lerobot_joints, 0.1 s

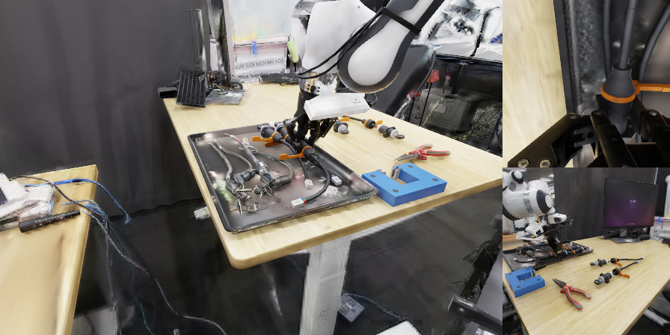R joints -19 29 17 -122 -34 158 48, 617 -14 33, 19 -10 -98, 42 91 -1, 29. Camera 206 534 346, 66 -58 -48, -67 -74 -3
{"j1.pos": -19.4, "j2.pos": 29.2, "j3.pos": 17.2, "j4.pos": -121.7, "j5.pos": -33.9, "j6.pos": 158.2, "j7.pos": 48.0, "grip.pos": 32}

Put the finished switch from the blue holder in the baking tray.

{"j1.pos": -19.8, "j2.pos": 29.4, "j3.pos": 17.6, "j4.pos": -121.6, "j5.pos": -33.4, "j6.pos": 158.1, "j7.pos": 47.6, "grip.pos": 45}
